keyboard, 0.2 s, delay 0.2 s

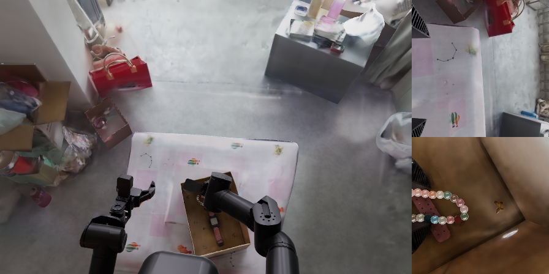R 34 1383 365, -8 100 3, 28 0 96, 44. L -243 1197 413, 19 58 79, 98 -2 -22, 94. Camera 1401, 1 89 45, 100 -1 0

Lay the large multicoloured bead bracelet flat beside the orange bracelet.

R> r1 x44
